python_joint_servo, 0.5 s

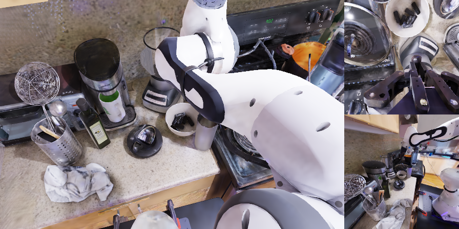R joints 56 -38 -76 -123 -40 128 6, 522 -281 296, 36 -3 -93, 17 98 4, 14. Camera -12 -60 832, 57 -18 -80, -31 -95 0
arm.servo_j([0.970, -0.666, -1.334, -2.141, -0.697, 2.238, 0.111])
arm.gripper.move(0.014)

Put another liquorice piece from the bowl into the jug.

arm.servo_j([0.918, -0.910, -1.240, -2.195, -0.780, 2.444, -0.113])
arm.gripper.move(0.000)
